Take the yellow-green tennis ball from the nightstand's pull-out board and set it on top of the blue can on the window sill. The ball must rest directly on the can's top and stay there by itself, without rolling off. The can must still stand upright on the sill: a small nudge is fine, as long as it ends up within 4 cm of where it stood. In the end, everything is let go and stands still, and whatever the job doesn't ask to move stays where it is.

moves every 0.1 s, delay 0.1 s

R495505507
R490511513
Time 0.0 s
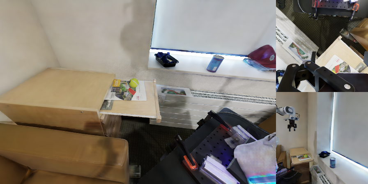C540 R546486333516599495422510439089e607428243

R480522526501501502500
R473531536
R465543546501502503500
R459551554500503503500
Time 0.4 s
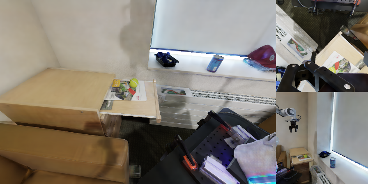C540 R541491340515599497422509438089e603427247

R456558558500503503500
R455561559499504503500
R455562559499504504500
R455561559500504504500
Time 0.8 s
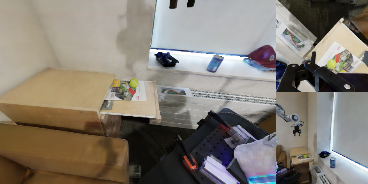C540 R530509355512599498421508439089e593423262

R455562559500504504500
R456563558500504504500
R457566557500504504500
R458568556500505505500
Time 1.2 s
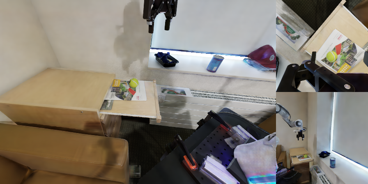C540 R518528370508600499420506440089e581424280

R459571554500505505500
R461573552500504504500
R463576550500504504500
R465579548500504504500
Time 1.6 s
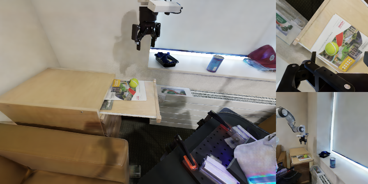C540 R508550384504600499419503442089e570430298

R469577543500504504500
R473574538500504503500
R478565531500503502500
R482557526501503502500
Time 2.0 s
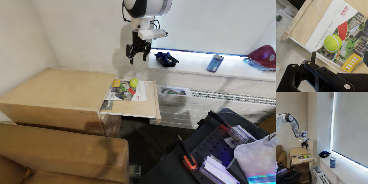C540 R500573393501600499418501443089e560442313

R486545520
R490536516
R493526513
R495519511
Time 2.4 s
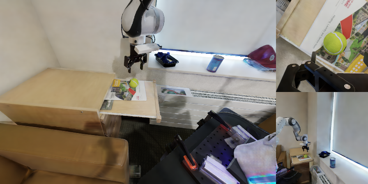C540 R497588397500600499417500444089e555451321

R496511509
R497507508
R497503507
R497501507
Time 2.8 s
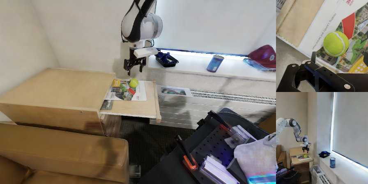C540 R497592398500600499417500444089e553454323

R498500507
R498500506
R498500506
R498500506
R499500505
R499500503
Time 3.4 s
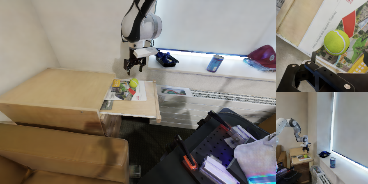C540 R496592399500600500417500445089e553455323

hold
hold
hold
hold
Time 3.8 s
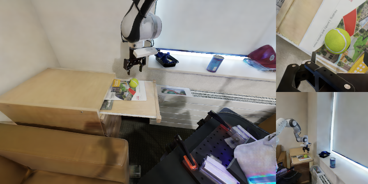C540 R496592400500600500416500445089e553455324

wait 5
R499509497
R499519494
R498533493
R498544492
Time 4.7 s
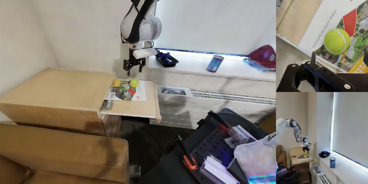C540 R496594399500600500416500445089e552457324

R499545494
R500542497
R499531500
R498522503
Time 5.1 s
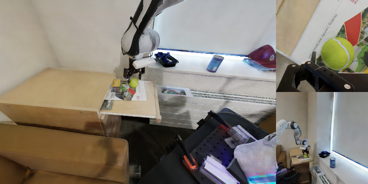C540 R496607396500600500416500445089e549463327

R497513503
R497508503
R498504502
R499502502
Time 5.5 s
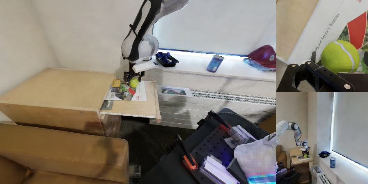C540 R496611397500600500416500445089e548466328

R499501501
hold
R499501501500500499460
R499501501500500499460
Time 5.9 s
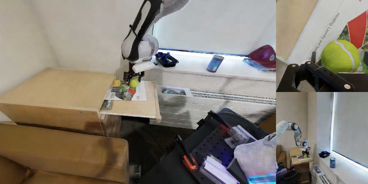C540 R495612397500600500416500445088e548466329

R500501501500500499460
R501501500500500499460
R501500500499499499460
R502500499499499499460
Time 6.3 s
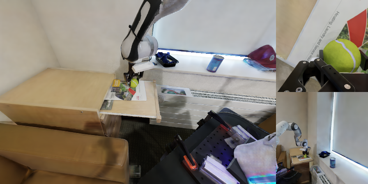C540 R495612397500600500416500446066e548467329

R502500499499499499460
R502500499499499499460
R502500499
hold
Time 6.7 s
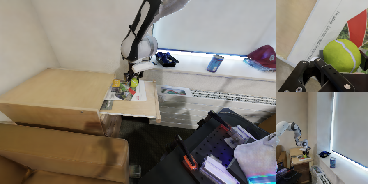C540 R495612397500600500416500445066e548467329

hold
hold
hold
hold
